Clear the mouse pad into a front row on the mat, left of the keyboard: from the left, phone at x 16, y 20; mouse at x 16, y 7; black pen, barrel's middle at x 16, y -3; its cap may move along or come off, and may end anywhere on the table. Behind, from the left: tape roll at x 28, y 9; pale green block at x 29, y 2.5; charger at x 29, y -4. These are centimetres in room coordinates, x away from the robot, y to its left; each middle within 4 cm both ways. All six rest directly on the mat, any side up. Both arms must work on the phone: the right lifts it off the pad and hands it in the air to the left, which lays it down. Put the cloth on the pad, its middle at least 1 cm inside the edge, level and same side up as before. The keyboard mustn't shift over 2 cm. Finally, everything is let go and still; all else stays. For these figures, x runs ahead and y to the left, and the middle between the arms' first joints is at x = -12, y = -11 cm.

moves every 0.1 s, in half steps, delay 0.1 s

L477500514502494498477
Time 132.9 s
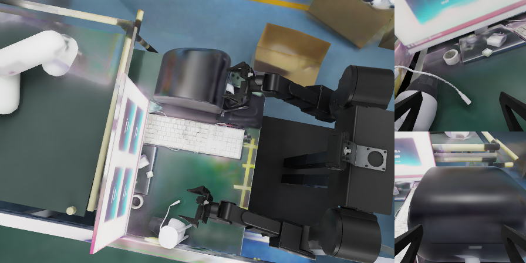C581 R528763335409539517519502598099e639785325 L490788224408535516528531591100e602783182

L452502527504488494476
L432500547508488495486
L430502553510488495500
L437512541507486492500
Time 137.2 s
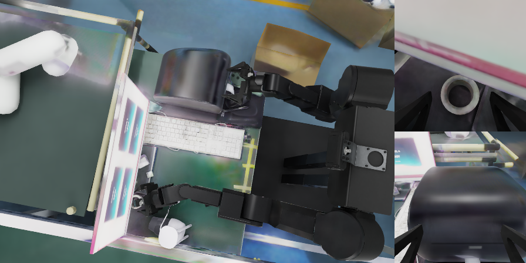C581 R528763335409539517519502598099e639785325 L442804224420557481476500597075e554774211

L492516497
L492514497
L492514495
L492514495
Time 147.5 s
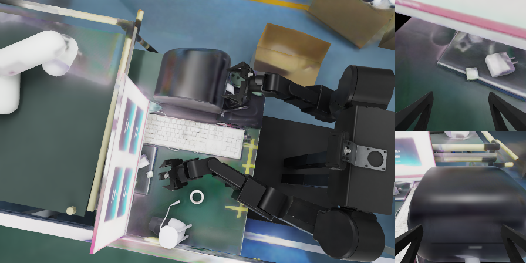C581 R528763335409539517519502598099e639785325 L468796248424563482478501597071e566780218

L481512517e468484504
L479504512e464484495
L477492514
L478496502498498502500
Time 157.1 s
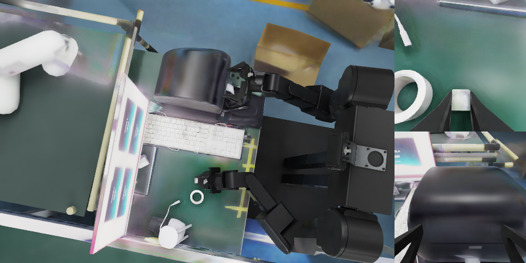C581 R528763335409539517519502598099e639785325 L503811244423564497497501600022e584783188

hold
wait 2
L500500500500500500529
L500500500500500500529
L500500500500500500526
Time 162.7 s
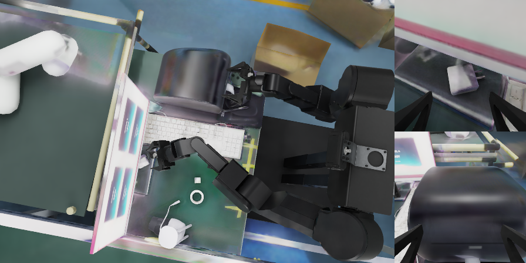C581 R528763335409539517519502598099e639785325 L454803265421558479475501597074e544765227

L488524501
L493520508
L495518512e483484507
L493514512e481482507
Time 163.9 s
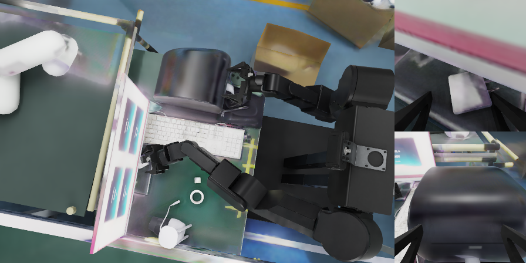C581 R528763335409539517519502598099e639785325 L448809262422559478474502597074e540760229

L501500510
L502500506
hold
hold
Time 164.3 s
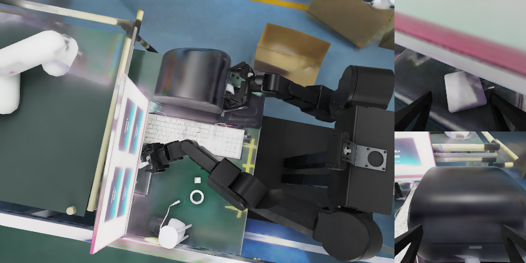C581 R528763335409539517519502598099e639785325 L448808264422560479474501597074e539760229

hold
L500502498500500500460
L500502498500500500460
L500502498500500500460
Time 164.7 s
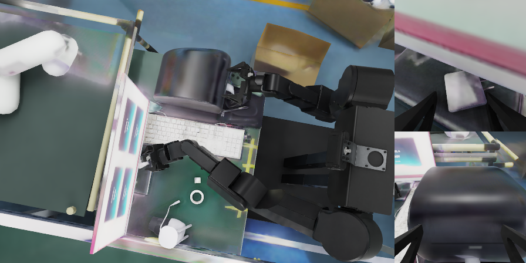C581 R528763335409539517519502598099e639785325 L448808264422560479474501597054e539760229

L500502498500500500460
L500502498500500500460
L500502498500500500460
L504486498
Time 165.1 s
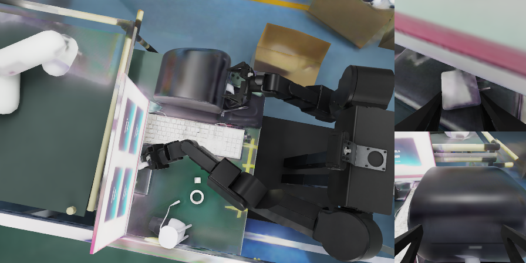C581 R528763335409539517519502598099e639785325 L448809264422560479475500597046e539760229

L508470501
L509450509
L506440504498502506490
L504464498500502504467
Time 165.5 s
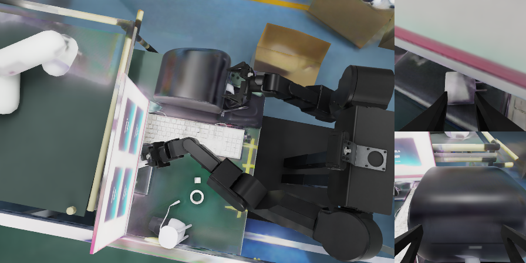C581 R528763335409539517519502598099e639785325 L450804265424562480474500597034e539760229

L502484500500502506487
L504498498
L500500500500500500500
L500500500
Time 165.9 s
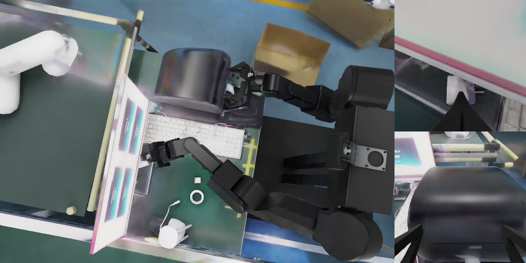C581 R528763335409539517519502598099e639785325 L450800265423561480474499597000e539761227

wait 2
L500496500500500502540
L500496500500500502540
L498496500500500500540
L500500500500500500540
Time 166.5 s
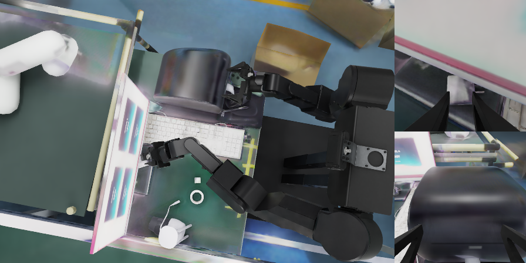C581 R528763335409539517519502598099e639785325 L450800265423561480474499597035e539761227

L500498500500500500530
L500500500500500500517
hold
hold
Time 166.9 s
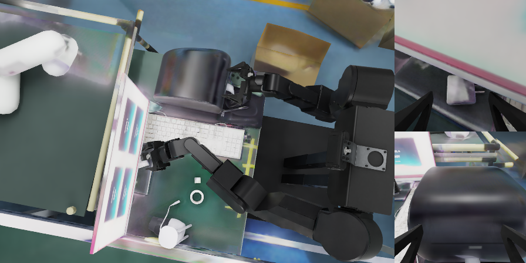C581 R528763335409539517519502598099e639785325 L450800265423561480474499597071e539761227

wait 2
L500514500498498502500
L500526500
L504540496498496500500
L506534502
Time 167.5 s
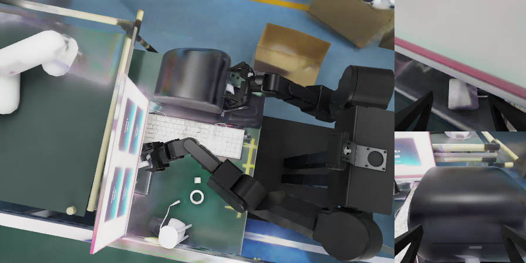C581 R528763335409539517519502598099e639785325 L449801264421557478473500596071e540761228

L506530506
L504524506
L502524500
L500522502500498498500e489488507
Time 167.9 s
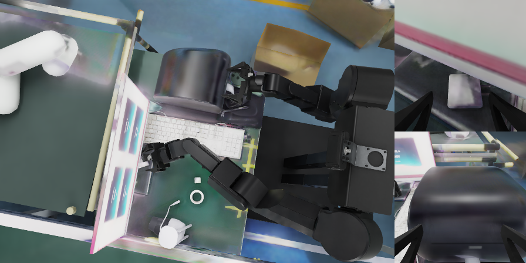C581 R528763335409539517519502598099e639785325 L449806264422558477472500596071e540761230

L500520504e487484509
L494508504
L496504506
L499504508
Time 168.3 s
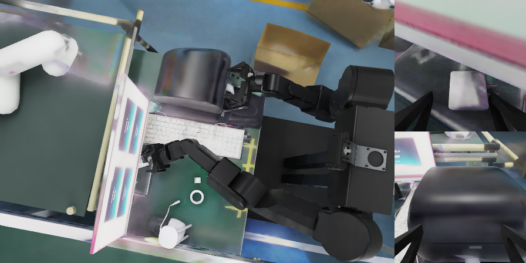C581 R528763335409539517519502598099e639785325 L449809263422558476471500596071e539759230

L501500510
L499498508
L499498508
L500498506
L500498506
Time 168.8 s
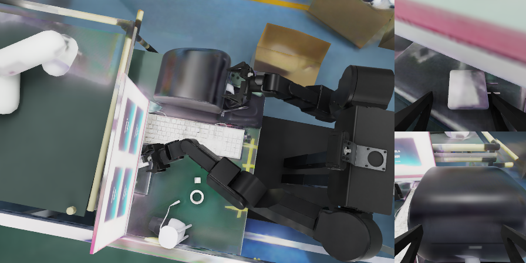C581 R528763335409539517519502598099e639785325 L449810263422558476471501596071e539759230

L500498504
hold
hold
hold
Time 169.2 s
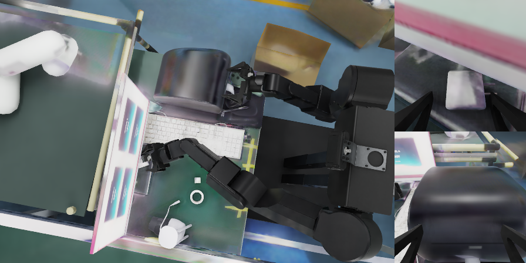C581 R528763335409539517519502598099e639785325 L449809264422558476471500596071e539759231

hold
L500502500500500500460
L500502500500500500460
L500500500500500500460
L500498500500500500460
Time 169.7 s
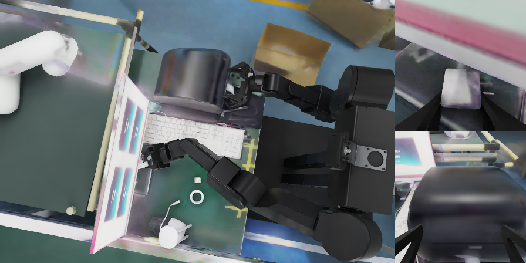C581 R528763335409539517519502598099e639785325 L449810264422558476471500596045e539759231

L500498500500500502460
L498498500500500502460
hold
hold
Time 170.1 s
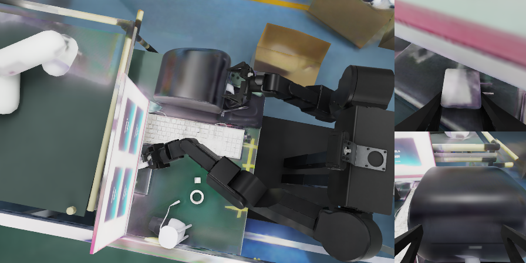C581 R528763335409539517519502598099e639785325 L449809264422558476471500596045e539759231

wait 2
L510486503
L520472507
L521456512
L523456510
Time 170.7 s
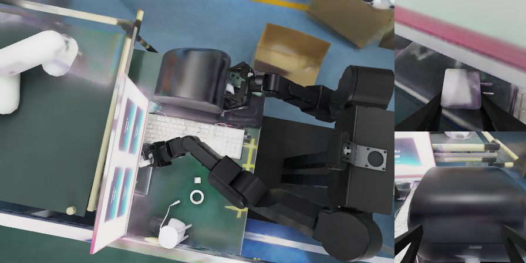C581 R528763335409539517519502598099e639785325 L451806266423560476470500596045e539759231

L510472495
L501486492
L501498490
L501500490
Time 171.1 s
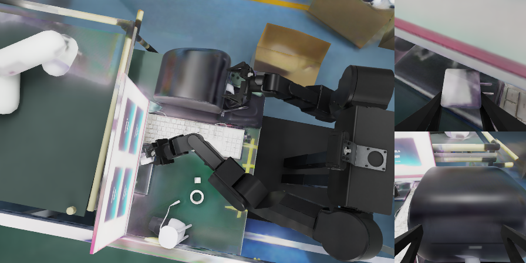C581 R528763335409539517519502598099e639785325 L453802268422559477471499596045e540761229

L501500490
L501502488
L501502490
L500502494
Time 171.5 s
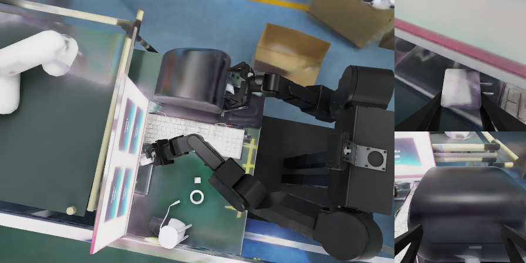C581 R528763335409539517519502598099e639785325 L453802267422558477471500596045e540761228

hold
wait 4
L528500496500506500490
L555500494500510500490
L573504491500514500490
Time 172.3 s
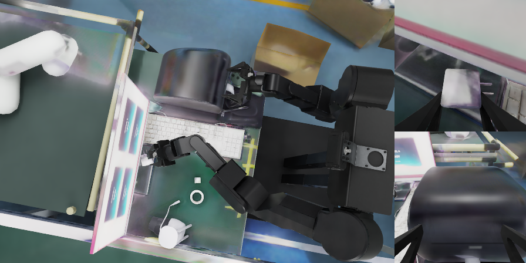C581 R528763335409539517519502598099e639785325 L456801266422558478473501596045e542763225

L577500494502514500490
L568486501504516504490
L566484503504516504490
L570488499502516502490
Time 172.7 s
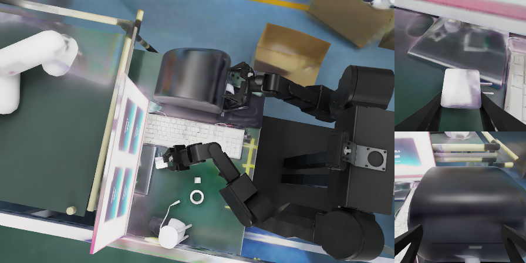C581 R528763335409539517519502598099e639785325 L471803263420558484482501598045e549770213

L572494497502514500490
L575494495502514500490
L574494497504514500490
L572494497504516502490e545522457
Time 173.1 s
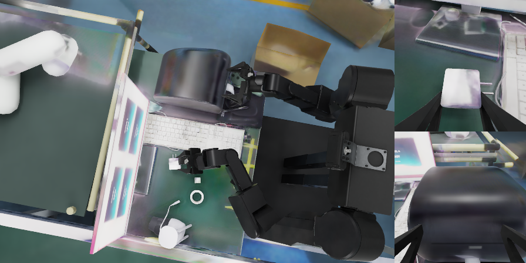C581 R528763335409539517519502598099e639785325 L485802261419558492491501600045e555774203

L573496493502514500490e551522460
L579502492502514496490
L573496493502514500490
L559504494502512500490
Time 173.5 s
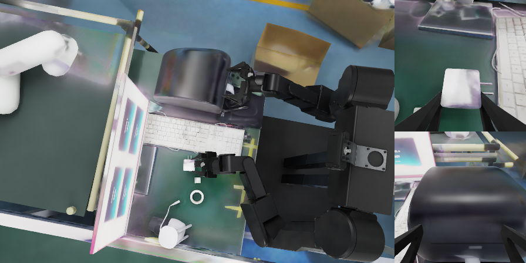C581 R528763335409539517519502598099e639785325 L500802259419558499500501600045e563778195

L548516498502510498490
L538524497502506498490e545516485
L530522496502504498490e539514489
L518524495
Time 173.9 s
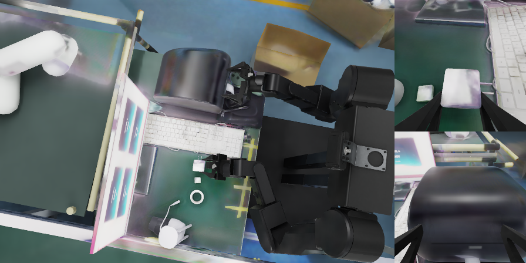C581 R528763335409539517519502598099e639785325 L509805259418557505507501600045e570779190

L502518500
L496516500
L498522498
L502528498
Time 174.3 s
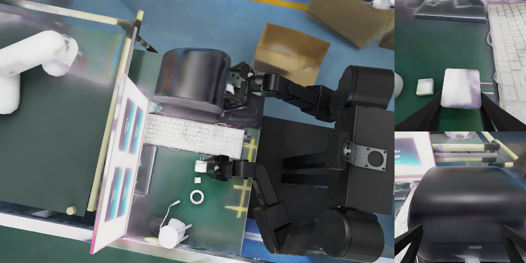C581 R528763335409539517519502598099e639785325 L510806258417556506508500600045e573780190

L500530494
L498530496
L498522500
L500516500
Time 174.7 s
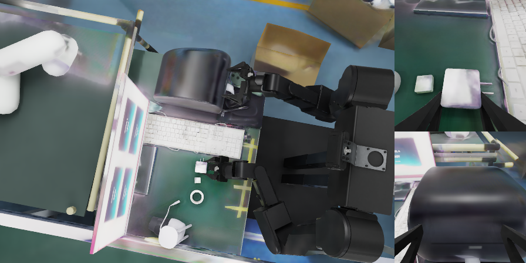C581 R528763335409539517519502598099e639785325 L510809258418556506508501600045e575781189

L500510504
L500510504
L500510504
L500510502
L500508502
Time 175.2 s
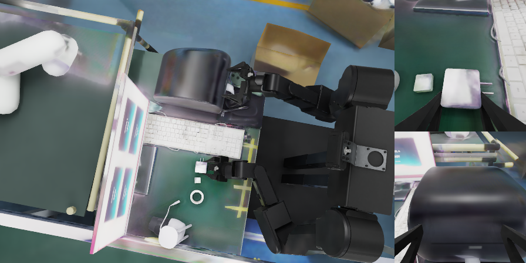C581 R528763335409539517519502598099e639785325 L510810258418557506507500600045e575781190

L498504500
hold
hold
hold
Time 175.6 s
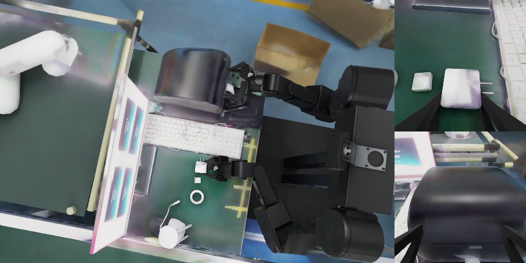C581 R528763335409539517519502598099e639785325 L510811258418558505507500600045e575781190

hold
R500500500500500500460 L500500500500502500518
R500500500500500500460 L500500500500502500518
R500500500500500500460 L500498498500500500517
R500500500500500500460
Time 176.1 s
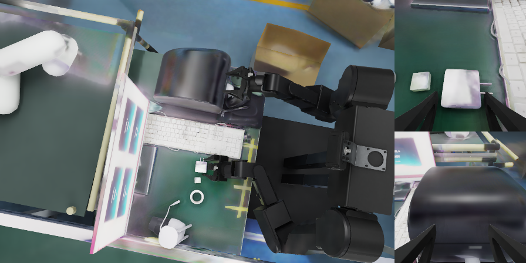C581 R528763335409539517519502598058e639785325 L510811258419558506507500600060e575781190

R500500500500500500473
R500500500500500500488
hold
hold
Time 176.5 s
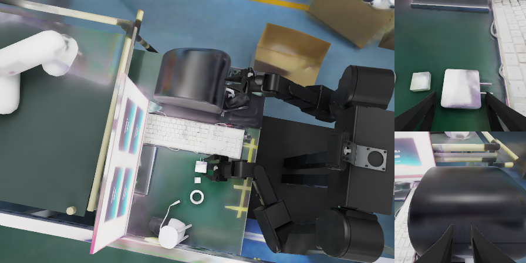C581 R528763335409539517519502598022e639785325 L510811258419558506507500600062e575781190

hold
R519518493500496494500 L504482500
R539534487501492490500 L508464499
R557550482499488484500 L504444506502500504500
R563548483501488482500 L491434507502498506500
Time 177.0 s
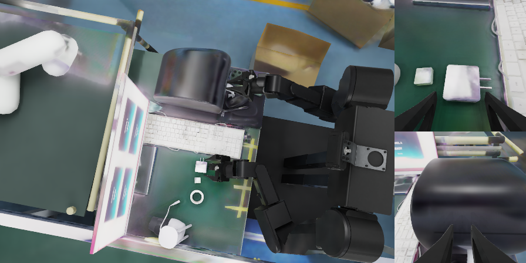C581 R532768333411543513516502599022e644783325 L512809258420560504506501600062e574781190

R555536488503490486500 L487436507502496506500
R553536484501488488500 L487444509502496506500e489500515
R557540484501488486500 L487452511502496506500e501504520
R559540486503488486500 L487460507504492502500
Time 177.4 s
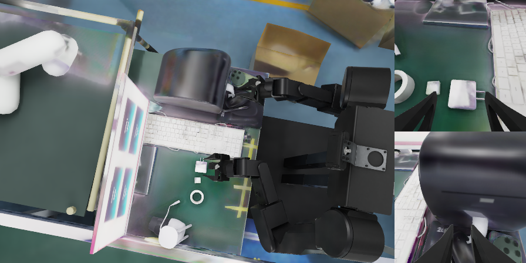C581 R543778329415553506508501600022e657778327 L510799257418557501503503600062e570780191

R557540486501488486500 L495474512504496502500
R557540486501488486500 L493482508
R555540486503488486500 L494486504e512506505
R555548486501488484500 L494488504e514506505
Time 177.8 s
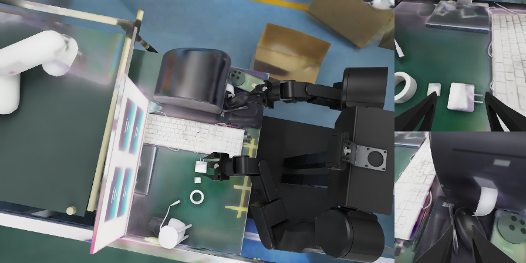C581 R554786325420560500500500600022e668772329 L509796258418558499501502600062e570780194

R549548486501490486500 L500492504
R543548489499492486500 L508500505
R537546491501492486500 L506498504
R518542495501494490500 L504498502
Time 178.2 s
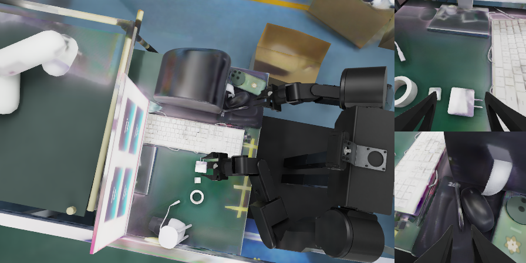C581 R562793323425566495494500600022e675767330 L508795258418557499500502600062e571781194

R508538497501496492500
R502536498500498494500
R500530498
R498526498
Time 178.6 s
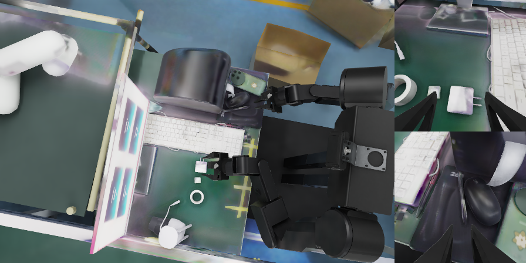C581 R563798322427568494492500600022e676766331 L509795258418557499500501600062e571781194

R498524498 Le512504503
R496524498500498498500 Le512504503
R496524498
R496518498
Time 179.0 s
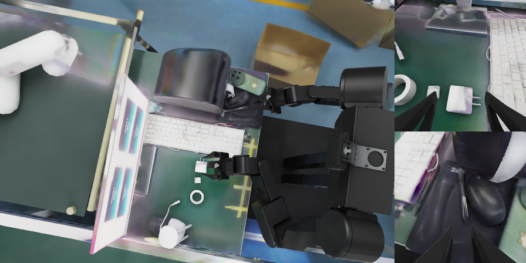C581 R563801322428569493491500600022e676766331 L509795259418557500500501600062e573781195

R498512500 L496498500
R498508500 L496498500
R498506500 L496498500
R498506500
R498506500
R498504498
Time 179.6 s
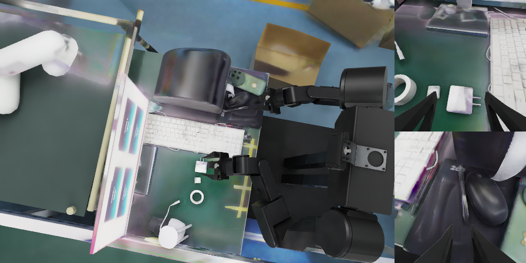C581 R563803322428569493491500600022e675766331 L509795259418557499500501600062e573781195

hold
L496498498e502500498
L488496495502502498500e506502494
L479490488e513502493
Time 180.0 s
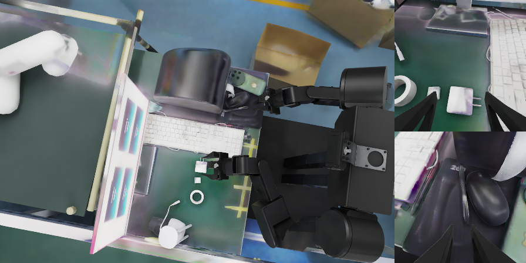C581 R563803322428569493491500600022e675767331 L509795259418557500500501600062e573781195

L473486480506502496500e519504489
L470484472506504494500e527506486
L467480461508504495500e535508485
L462472449510502497500e537508485
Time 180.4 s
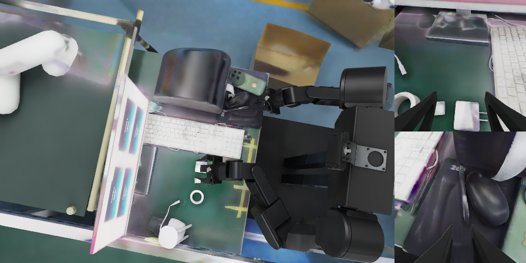C581 R563803322428569493491500600022e675767331 L501791255418557504505500600062e576782192

L460466439510502501500e541508485
L463460431510504503500e545508485
L468458421508504507500e549508488
L476454416507502509500e549506488
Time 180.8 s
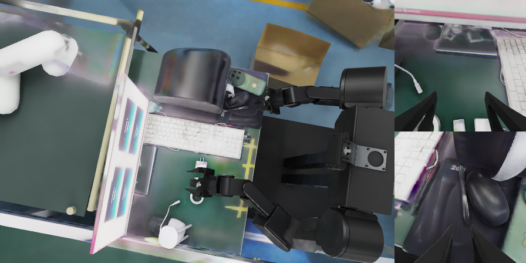C581 R563803322428569493491500600022e675767331 L493784243418556510510497599062e584783189

L484456413505502510500e549506490
L490454413503504512500e549504492
L500456414501502512500e547504493
L506458420499502512500e542502495
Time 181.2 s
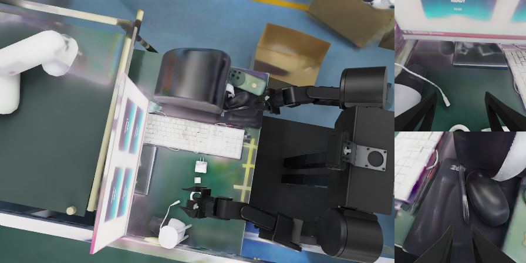C581 R563803322428569493491500600022e675767331 L489775227414549515515497599062e592784187

L511462433499504512500e538502497
L512468443499500510500e532502498
L513478457500500506500e524500498
L512488479e516500499
